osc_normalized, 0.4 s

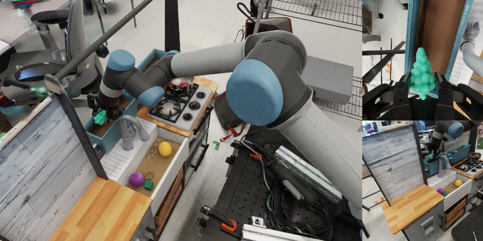R 895 101 215, 38 18 -91, -90 -17 -41, 38. Camera 327 539 975, 30 -56 -77, -88 -47 0

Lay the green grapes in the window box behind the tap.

[0.032, 0.020, -0.071, 0.072, 0.038, 0.018, 0.99]
